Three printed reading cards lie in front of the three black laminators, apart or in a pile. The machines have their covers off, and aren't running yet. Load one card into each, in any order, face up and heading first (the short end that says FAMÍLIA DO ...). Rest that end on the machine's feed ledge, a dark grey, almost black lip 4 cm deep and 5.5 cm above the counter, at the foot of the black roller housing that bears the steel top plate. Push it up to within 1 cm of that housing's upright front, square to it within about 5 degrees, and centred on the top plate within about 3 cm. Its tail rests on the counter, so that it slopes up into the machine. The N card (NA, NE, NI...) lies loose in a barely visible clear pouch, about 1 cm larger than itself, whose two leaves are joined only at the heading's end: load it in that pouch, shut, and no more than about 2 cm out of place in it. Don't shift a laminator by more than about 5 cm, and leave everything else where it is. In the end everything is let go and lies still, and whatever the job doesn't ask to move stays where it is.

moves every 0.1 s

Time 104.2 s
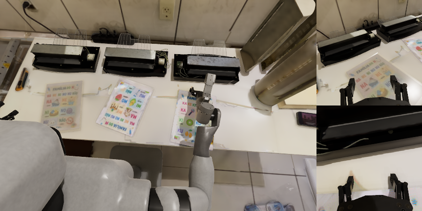C568 R555690348516564575598500479073e535660220 L343644303544529585589503454072e354629177

R501504499
R500504499
R500505498e507496498
R500500500
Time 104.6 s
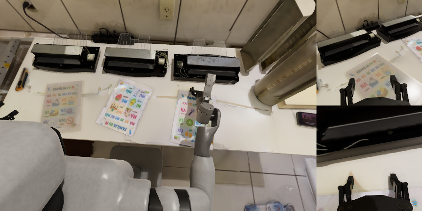C568 R556690349516563576598501479073e536660219 L343644303544529585589503454072e354629177

R500500500500500500500
hold
hold
hold
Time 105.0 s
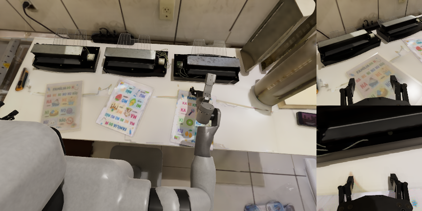C568 R556690349516563576598501479073e536660219 L343644303544529585589503454072e354629177

hold
R499501493
R498501488499500500500
R497500487498500500500
R497500487
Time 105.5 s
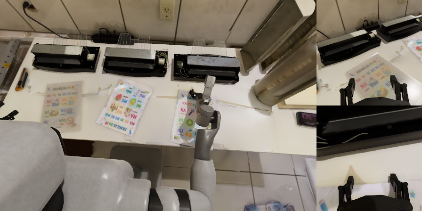C568 R555690345516564575598500479073e536659216 L343644303544529585589503454072e354629177

R498500486e503496485
R498500484e504495483
R500500487
R499500488
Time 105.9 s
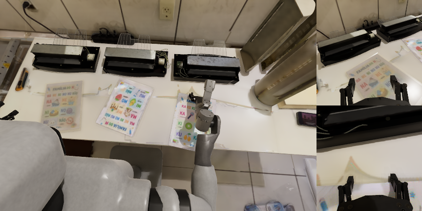C568 R554690340516564575598500479073e537658211 L343644303544529585589503454072e354629177

R499500487
R498500485500501500500
R498500488
R498500489e502494487
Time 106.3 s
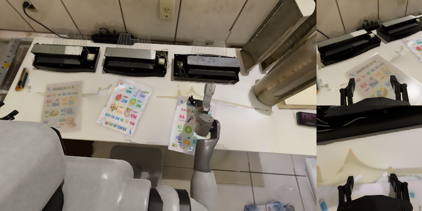C568 R553690335516564575598501478073e535657206 L343644303544529585589503454072e354629177

R498500487e503493485
R498500484
R498500488
R499491496
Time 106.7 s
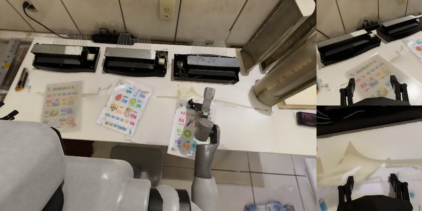C568 R552690330516565574598500478073e536655201 L343644303544529585589503454072e354629177

R501481502
R501478501503497494500
R500482497505493489500
R498488490503491486500e523472477
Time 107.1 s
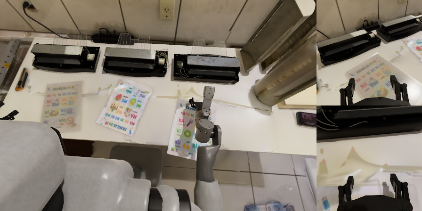C568 R553683330518560578598491484073e539651198 L343644303544529585589503454072e354629177

R498488488503490484500e523469477
R496488488503489483500
R496489487503490484500
R497487487504490484500
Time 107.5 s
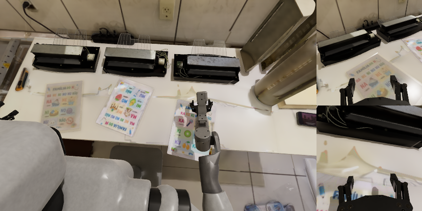C568 R552677325520550584595468496073e546640189 L343644303544529585589503454072e354629177

R497488487503490484500
R497488487503492483500
R497487488504492483500
R496488488503492483500
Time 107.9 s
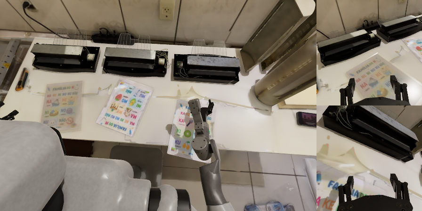C568 R551672321521540589584446505073e549630183 L343644303544529585589503454072e354629177

R497488488503493482500
R496487489503493482500
R497487489503494483500
R497487489504494482500
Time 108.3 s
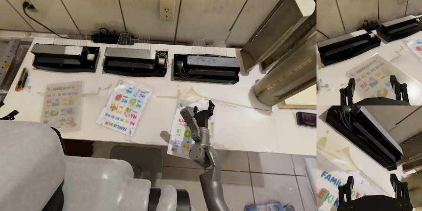C568 R551666316522529593566425508073e550622179 L343644303544529585589503454072e354629177

R496487489504495482500
R496491491502496486500
R496493493501497490500
R498495497501498495500
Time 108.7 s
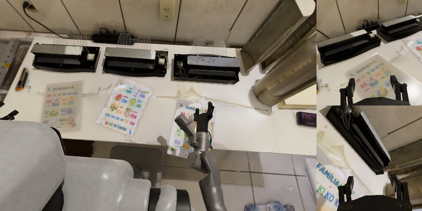C568 R550663313522522595550414508073e551617177 L343644303544529585589503454072e354629177

R499498500
R500498501
hold
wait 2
R502499499501501499500e499500499
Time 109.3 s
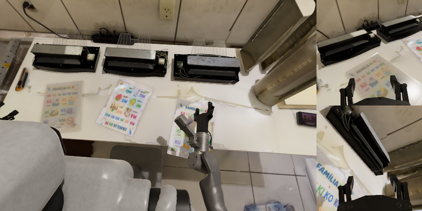C568 R550662313522521595550414508073e550616176 L343644303544529585589503454072e354629177

R509499494502502496500e494501495
R518501486503504493500e488501489
R526502477505506491500e482500484
R528504468505507488500e476500480
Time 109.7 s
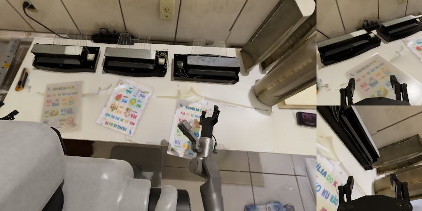C568 R557661306529511595539408499073e545616172 L343644303544529585589503454072e354629177

R527507459505507486500e470499477
R522509452504506485500e466497476
R515513445502505485500e462495476
R504516440501503485500e458493477
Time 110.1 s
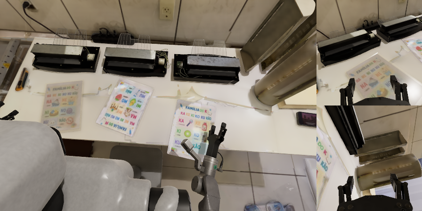C568 R564663287536497593516402490073e531615162 L343644303544529585589503454072e354629177

R494519437499501487500e456491480
R484522437498499489500e455490482
R475522438497497491500e455489486
R469523440495497494500e456488489
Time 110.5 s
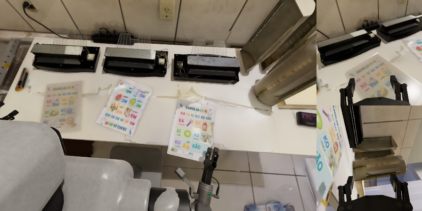C568 R555670263530493595499400493073e513611156 L343644303544529585589503454072e354629177

R465522443495497497500e458487492
R463519449495496500500e461488495
R465516456496497501500e466490498
R470512465497498502500e473492499
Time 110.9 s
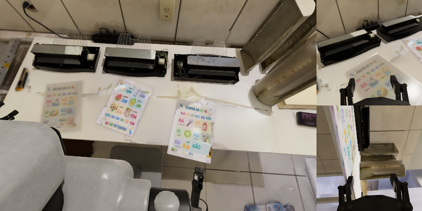C568 R540677243524498597498400498073e499607154 L343644303544529585589503454072e354629177

R476510475497499502500e480494500
R486505485e488496500
R494502493e495498500
R498501498
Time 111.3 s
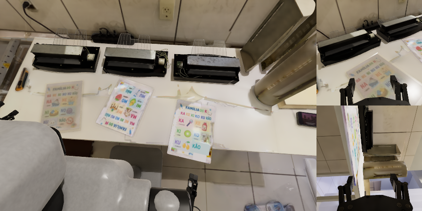C568 R535679238523500597499400500073e495606154 L343644303544529585589503454072e354629177

hold
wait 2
R499508515501499501500e512510500
R498526546e534531504
R497537570e551547511
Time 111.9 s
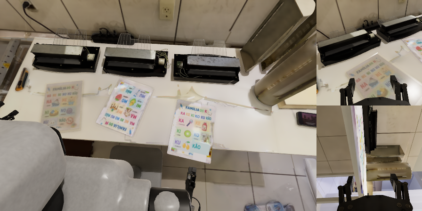C568 R536686249524501597499400501073e501611155 L343644303544529585589503454072e354629177

R494528562e543541514
R494511531e521520508
R497503508
hold
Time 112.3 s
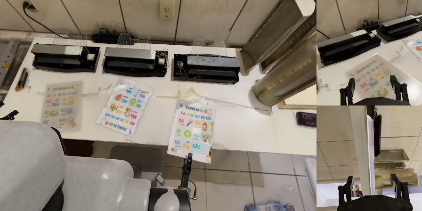C568 R534691260522499597500400499073e511621158 L343644303544529585589503454072e354629177

hold
hold
hold
R501500500499500500460
R501500500499500500460
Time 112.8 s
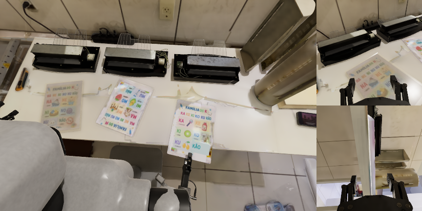C568 R534691260522500597500400500051e511621158 L343644303544529585589503454072e354629177

R500499500500500500460
R500499500500500500460
R500500500500500500471
R500500500500500500488
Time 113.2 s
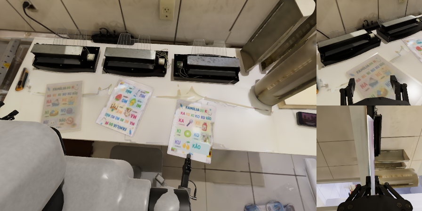C568 R534691260522500597500400500006e511620158 L343644303544529585589503454072e354629177

R500500500500500500494
R500500500500500500494
R500500500500500500494
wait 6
R501491503
R501482505
R509477515500499500494
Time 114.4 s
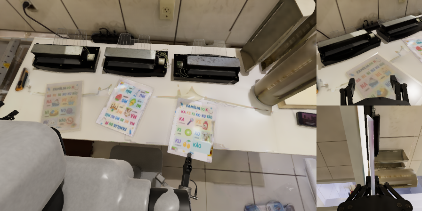C568 R535687262522501597501400500006e512618157 L343644303544529585589503454072e354629177

R517478523500497500494
R523474530500495499494
R525473533500494499494
R525471534501494499494
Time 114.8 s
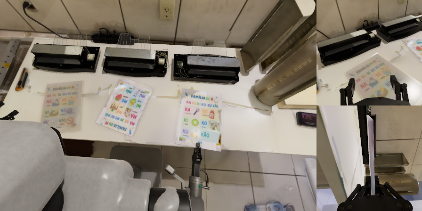C568 R545678274517502599501400502006e520615158 L343644303544529585589503454072e354629177

R525472534500494499494e516503506
R525471535500494499494e514506506
R527469535501495499494
R520475529501495499494
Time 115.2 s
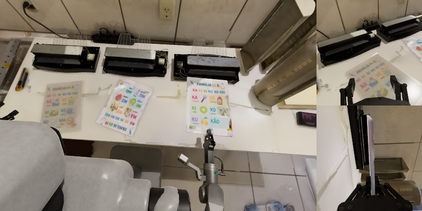C568 R555668287509503600501400503006e527616161 L343644303544529585589503454072e354629177

R514481522501496499494
R507490511e502507503
R502496504e496506500
hold
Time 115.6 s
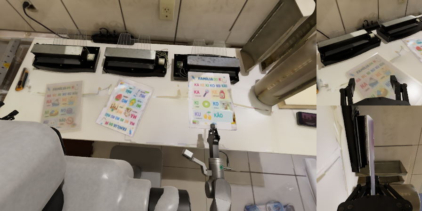C568 R557664291506502600500400502006e530618163 L343644303544529585589503454072e354629177

hold
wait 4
R506508506e506509506
R518522523e520525520
R528530538e531535534
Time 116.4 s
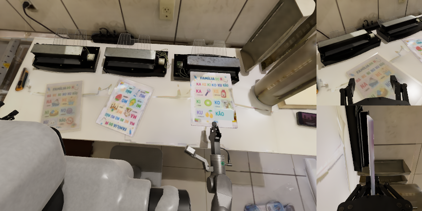C568 R563670297507502600500400502006e534623167 L343644303544529585589503454072e354629177

R525521535e526529531
R511508519e512513516
R501502506
hold
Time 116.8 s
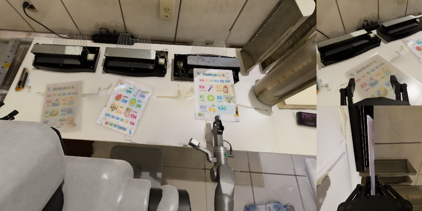C568 R568674304507502600500400502006e539629173 L343644303544529585589503454072e354629177

hold
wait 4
R500501503492500501540
R500502507484500501540
R499500509482499500540
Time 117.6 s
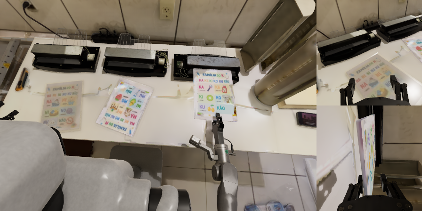C568 R568676305507517598502402517041e542625173 L343644303544529585589503454072e354629177

R499502510481499500538
R499503510481499501525
R498503510482499501513
R499505509482499500500
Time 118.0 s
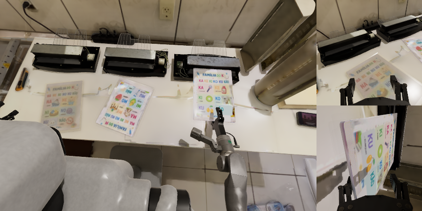C568 R568679309506545589504411545072e549619177 L343644303544529585589503454072e354629177

R499505510482499500500
R499507509482499500500
R499509508483498500500
R499505506490499500500
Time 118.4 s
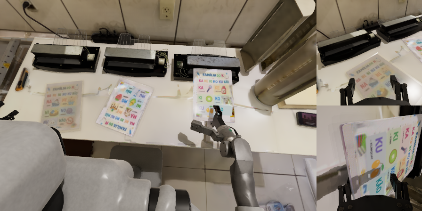C568 R568683311505566575505425566072e558615184 L343644303544529585589503454072e354629177

R501500497497500500500
R500499489
R499500488
R499500488
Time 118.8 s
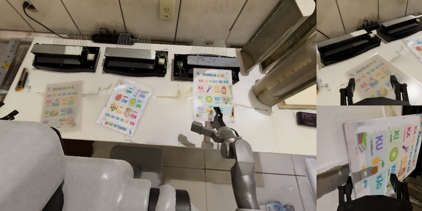C568 R568683308505567574505426567073e556614183 L343644303544529585589503454072e354629177

R499500486
R499500485
R499492488
R500484490
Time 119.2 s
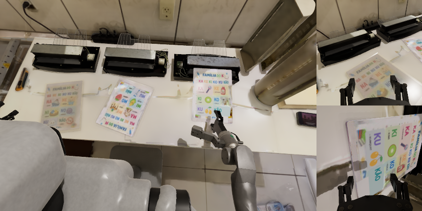C568 R567681303505567574505426567073e553614178 L343644303544529585589503454072e354629177

R487480494501493499500e487505488
R473480496502487499500e487507489
R465477498504484500500
R462475498503482500500
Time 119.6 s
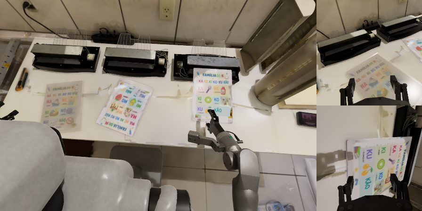C568 R555672302490564576492423564073e549615174 L343644303544529585589503454072e354629177

R461476496503481500500
R461476496503481500500e495506498
R470481497502486500500e496510500
R478483500503490500500
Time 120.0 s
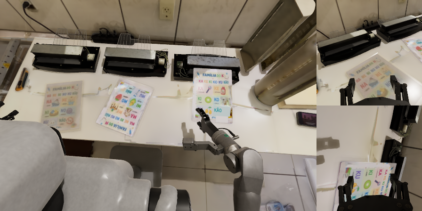C568 R541664301471562573478421557073e548615174 L343644303544529585589503454072e354629177

R489492500502494500500
R497498500
hold
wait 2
L500502502e499502501
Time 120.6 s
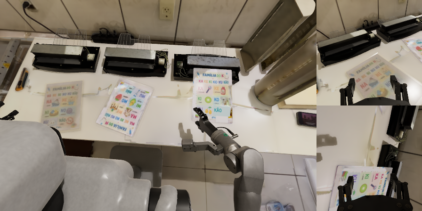C568 R539663301469561573476420556073e548616174 L343644303544529585589503454072e354630177

L499506508502500502500e497507506
L498512516504501504500e495515512
L499517525506502505500e492521519
L501521533507503507500e489526526
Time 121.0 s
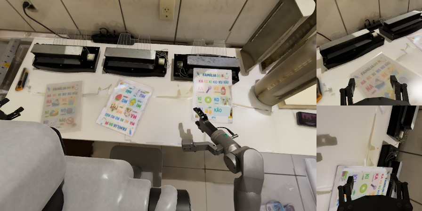C568 R539663301469561573476420556073e548616174 L342650310543527586587512453072e352636183

L506524541508505510500e488529533
L513525548509507512500e487530540
L520524554510510514500e486528546
L527522557511512517500e485525551
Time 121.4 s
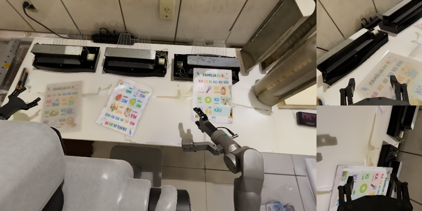C568 R539663301469561573476420556073e548616174 L347661330547526584576536446072e346647199

L532520559512513520500e486521555
L537517558512515522500e487515557
L538514555512517524500e486509559
L537511550512518526500e487502558
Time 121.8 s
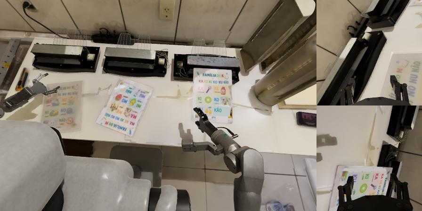C568 R539663301469561573476420556073e548616174 L361670352556530577544568441072e341652221

L532510544511518527500e487496555
L526509539510518528500e488490551
L517510533509518528500e489486547
L509509527508516527500e490484540
